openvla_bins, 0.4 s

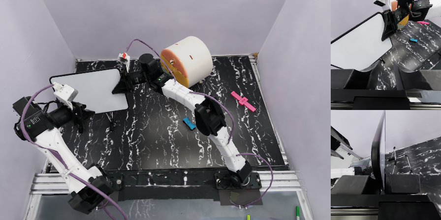R -225 -89 893, -98 19 2, -8 -52 85, 3. L -292 -4 757, 53 -49 69, 83 47 -31, 43. Camera 955, -1 -51 -86

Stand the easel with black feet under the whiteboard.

121 141 142 129 128 128 0 127 128 128 129 126 130 127
